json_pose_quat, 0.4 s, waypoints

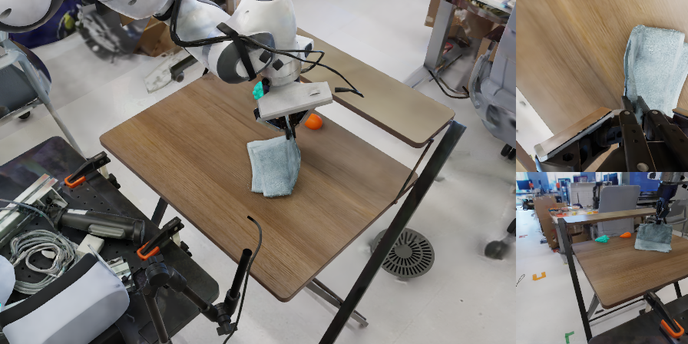R 654 -138 122, 15 -8 -99, -85 49 -17, 9. Camera 39 -724 930, 45 50 -74, 74 -67 -1
{"arm": {"position": [0.654, -0.138, 0.122], "rotation": [0.044, -0.498, 0.863, -0.070], "gripper": 0.009}}

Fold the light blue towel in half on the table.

{"arm": {"position": [0.581, -0.102, 0.121], "rotation": [0.081, -0.463, 0.869, -0.155], "gripper": 0.000}}
